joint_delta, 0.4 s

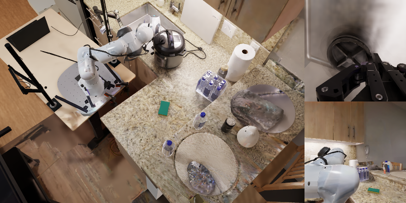R joints 55 67 45 -82 -64 110 113, 648 -82 25, -20 -26 -95, 97 12 -23, 8. Camera -447 -997 1784, 35 31 -89, 67 -74 0

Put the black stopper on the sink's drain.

R499504504505498494498492
